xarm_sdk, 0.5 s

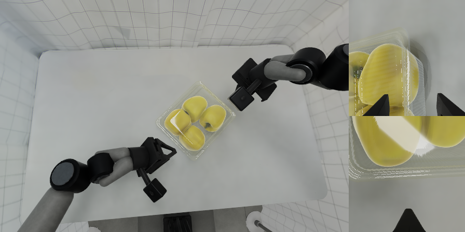R 414 -162 143, -3 24 -97, 75 65 14, 0. L 247 43 90, 5 -78 -63, -46 54 -71, 35. Camera 239 62 621, 23 -8 -97, -6 -100 6
right.set_servo_cartesian([413.5, -161.9, 142.7, 171.9, -11.9, 132.8])
right.set_gripper_position(0)
left.set_servo_cartesian([246.8, 42.9, 90.0, -131.5, -19.2, -160.2])
left.set_gripper_position(332)

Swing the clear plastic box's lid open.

right.set_servo_cartesian([414.7, -162.2, 130.4, 171.9, -11.9, 132.9])
left.set_servo_cartesian([247.9, 38.5, 80.9, -131.5, -19.5, -160.2])
left.set_gripper_position(335)
